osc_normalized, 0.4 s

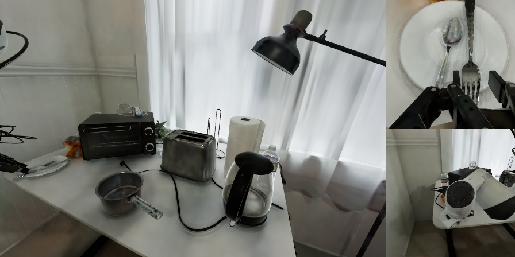R 341 555 48, 63 -18 -76, -27 -96 0, 39. Camera 47 -302 460, 89 31 -34, 34 -94 4

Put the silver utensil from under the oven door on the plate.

[-0.065, 0.023, 0.414, 0.002, 0.005, 0.000, -0.35]
